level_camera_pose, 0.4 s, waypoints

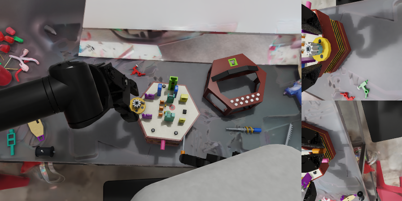R 99 769 72, -56 79 24, -79 -60 12, 11. L -43 779 239, 34 94 1, -3 0 100, 65. Camera 914, 0 95 31, 100 0 0
R525692268444579524421440512011 L489695310534594501497500600065

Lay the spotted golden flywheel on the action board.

R512691274439575525424436510000 L489695310534594501497500600066
